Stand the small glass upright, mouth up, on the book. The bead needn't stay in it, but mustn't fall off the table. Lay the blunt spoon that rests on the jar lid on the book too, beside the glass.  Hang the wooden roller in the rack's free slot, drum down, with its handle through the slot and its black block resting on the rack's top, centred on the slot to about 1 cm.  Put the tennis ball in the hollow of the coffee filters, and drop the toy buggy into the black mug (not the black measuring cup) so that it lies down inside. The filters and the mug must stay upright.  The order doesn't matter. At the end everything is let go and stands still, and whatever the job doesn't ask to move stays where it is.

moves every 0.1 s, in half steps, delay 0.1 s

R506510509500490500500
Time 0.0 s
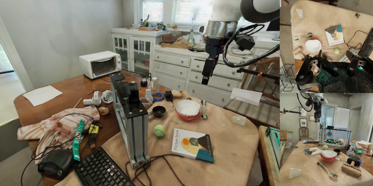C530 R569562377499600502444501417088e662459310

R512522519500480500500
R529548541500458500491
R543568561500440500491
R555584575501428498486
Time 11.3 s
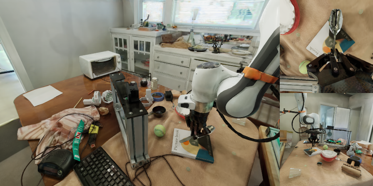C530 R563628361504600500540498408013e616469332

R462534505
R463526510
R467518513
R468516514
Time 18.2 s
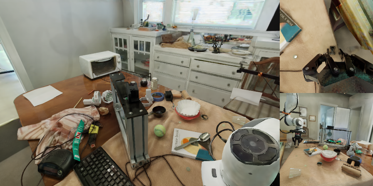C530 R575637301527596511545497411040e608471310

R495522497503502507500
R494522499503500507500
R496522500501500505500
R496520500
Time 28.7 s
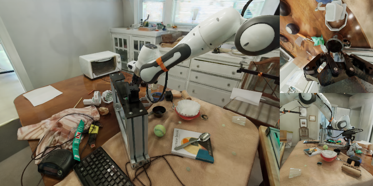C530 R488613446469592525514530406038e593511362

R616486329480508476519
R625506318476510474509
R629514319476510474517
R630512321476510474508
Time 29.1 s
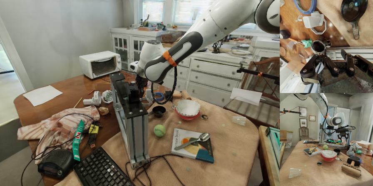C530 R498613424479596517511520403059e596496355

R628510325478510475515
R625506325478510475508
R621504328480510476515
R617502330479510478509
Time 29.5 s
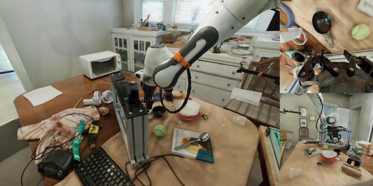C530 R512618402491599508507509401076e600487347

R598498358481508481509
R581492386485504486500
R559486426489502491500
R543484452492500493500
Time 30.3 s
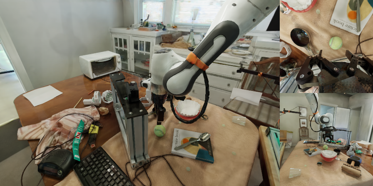C530 R523620385499600501504501400085e604480341

R518484478
R512488484
R507492492
R504498500
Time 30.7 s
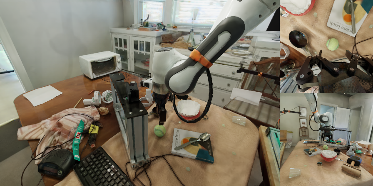C530 R525617382500600499504499400085e605478340

R501504503
R500506504
R496504502
R495504501
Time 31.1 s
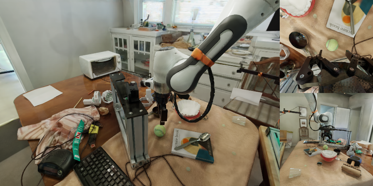C530 R526617382500600499503499400085e606478340

R495504501
R493504503
R495504504
R495504504
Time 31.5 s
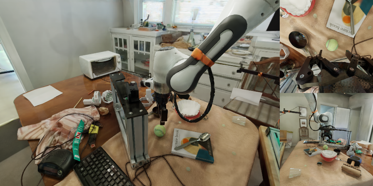C530 R526617382500600499504499400085e606478340

R495504504
R495504504
R495504504
R495504504
R495502504
R496502502
hold
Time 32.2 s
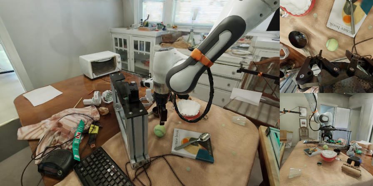C530 R525618382500600499504499400085e606478341

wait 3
R501512498
R503524495
R504552493
R505568491
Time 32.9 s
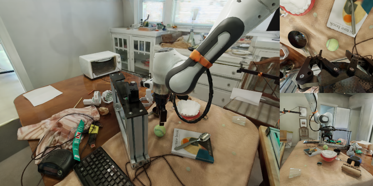C530 R525620382500600499504499400085e604480342

R505574491
R504558493
R500546496
R498534499
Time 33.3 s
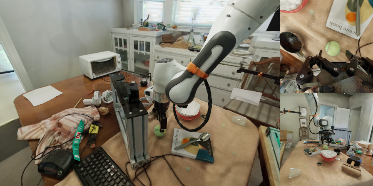C530 R526630381500600498504498400085e600484344

R496528500
R496526500
R497524501
R497522501
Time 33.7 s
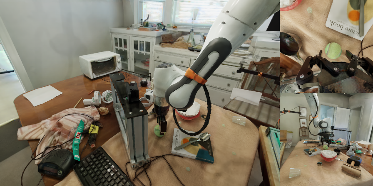C530 R526634381500600498504498400085e598486345

R497518501
R497516501
R497514501
R497512501
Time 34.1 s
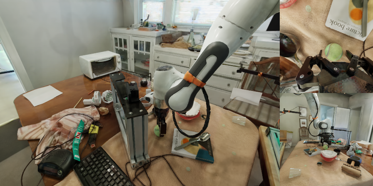C530 R526637381500600498504498400085e597488345

R497510501
R497506501
hold
hold
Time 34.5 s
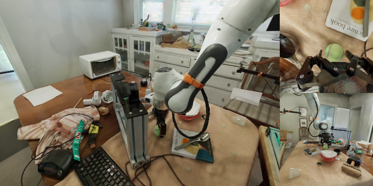C530 R526638381500600498504498400085e597489346

hold
R500500500503500499460
R500500500503500499460
R500500500503500499460
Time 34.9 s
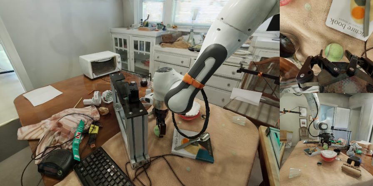C530 R526638381500600498504498400071e597489346

R503500499503500499460
R503500499503502499460
R503500499503502499460
R503500499500502500460
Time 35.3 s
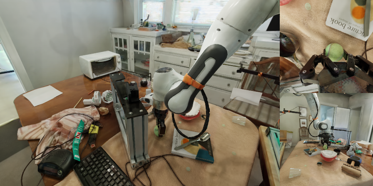C530 R525638381500600499505499400063e596489345

hold
hold
hold
hold
hold
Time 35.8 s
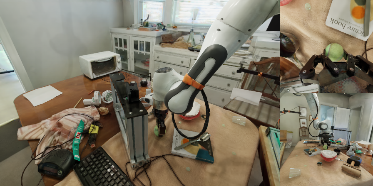C530 R525638381500600499504499400063e596489345

hold
hold
hold
hold
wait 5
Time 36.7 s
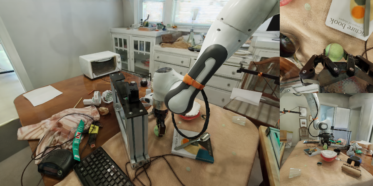C530 R525638381500600499504499400063e597488345

R506490501
R511480502
R520444503
R528406503
R542362512
R560330517
R593348547
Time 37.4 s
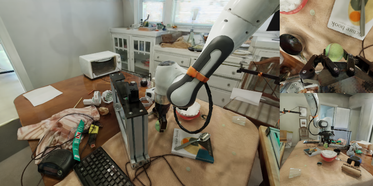C530 R528626384499600500502500400063e604482344

R621376574499494497490
R642420593498494496490
R649450602498494496490
R640472597495494497490
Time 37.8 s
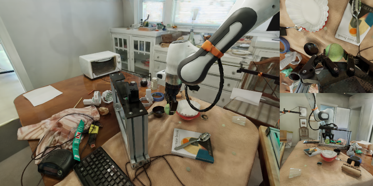C530 R545612399499600501501501400063e616473343

R628482590495494497490
R612496577496494500490
R599506567495494501490
R574510547496494502490
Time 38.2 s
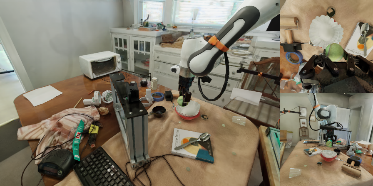C530 R563612413501600501502501400063e622471346

R549510535496494502490
R521506515497494505490
R500502504497496505490
R491498499497496505490
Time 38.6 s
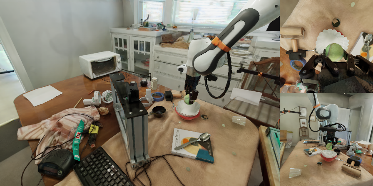C530 R573614419502600501502501400063e624471349

R489496498497496505490
R489494498497496505490
R489494498497496505490
R489494498
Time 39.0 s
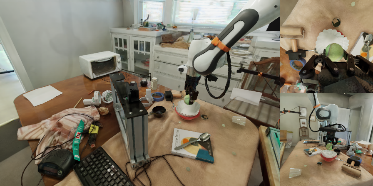C530 R572614419501600500503500400063e624471349

R491494499
R493494500
R495496501
R497496501
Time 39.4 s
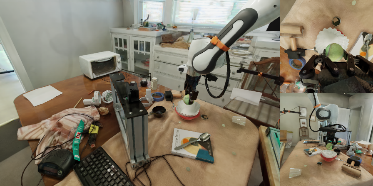C530 R572614419499600499504499400063e624471349

hold
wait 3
R504514498
R505528496
R505548496
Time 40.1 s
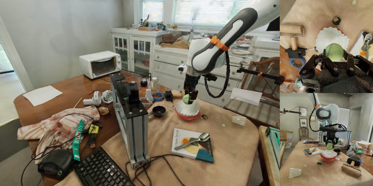C530 R571614419499600499504499400063e624472349

R504562498
R503566499
R502562501
R499552502
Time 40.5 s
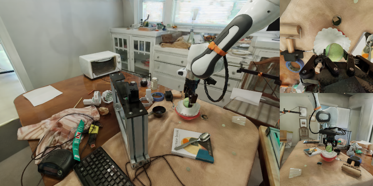C530 R572620418500600499504499400063e622474351

R498540503
R495532504
R494528506
R494528506
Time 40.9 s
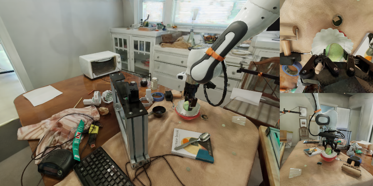C530 R573626418500600499504499400063e619477354

R494530506
R494530506
R492526505
R492520505
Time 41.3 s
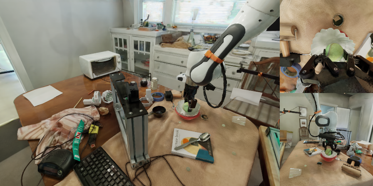C530 R573628418500600499504499400063e619478355

R492516505502500501514
R493512503502500501509
R493512503502500501509
R495510501
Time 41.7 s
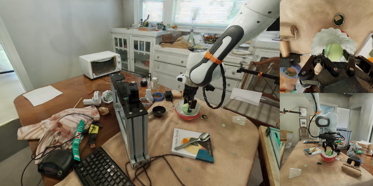C530 R572629419500600500504500400071e618478356

R496508500
R497506501
hold
hold
